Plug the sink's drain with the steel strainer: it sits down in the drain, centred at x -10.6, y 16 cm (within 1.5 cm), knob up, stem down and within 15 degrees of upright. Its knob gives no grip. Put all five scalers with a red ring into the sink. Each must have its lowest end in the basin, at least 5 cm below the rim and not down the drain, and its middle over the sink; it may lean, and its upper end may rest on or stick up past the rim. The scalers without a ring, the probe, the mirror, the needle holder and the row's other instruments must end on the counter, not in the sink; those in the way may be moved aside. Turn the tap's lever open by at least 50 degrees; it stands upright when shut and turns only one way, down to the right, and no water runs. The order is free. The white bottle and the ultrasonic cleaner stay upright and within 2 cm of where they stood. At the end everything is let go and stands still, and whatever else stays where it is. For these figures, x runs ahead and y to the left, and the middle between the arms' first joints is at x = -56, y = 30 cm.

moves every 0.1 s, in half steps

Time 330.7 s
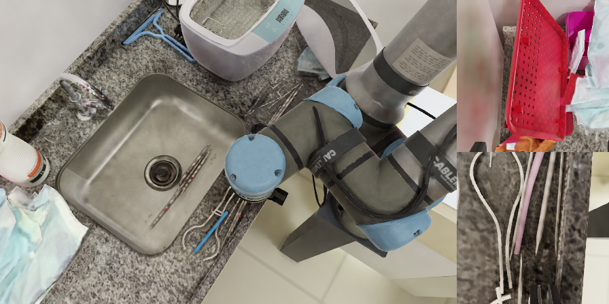C569 R516684303510598519588500453008 L406588208458587527554500584087

R496502501489498506500
R497502502488498507500
R496502501488498507500
R496502501489498506500
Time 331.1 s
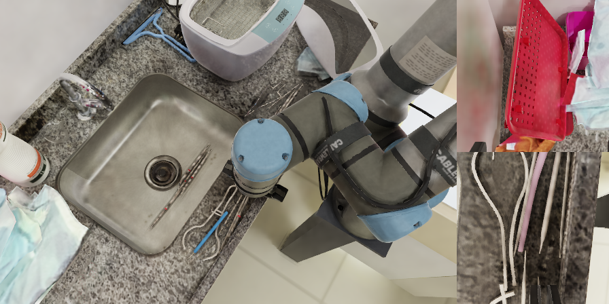C569 R515684304506599512589500454008 L406588208458587527554500584087

R496502501491498505500
R498502501485498507500
R497504500477500510500
R498502501483500508500
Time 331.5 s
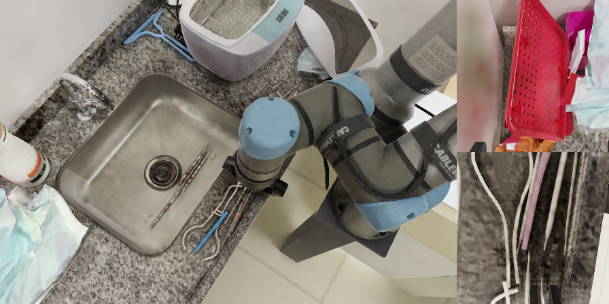C569 R515684304501600501589500454008 L406588208458587527554500584087

R499502498492500503500
hold
hold
hold
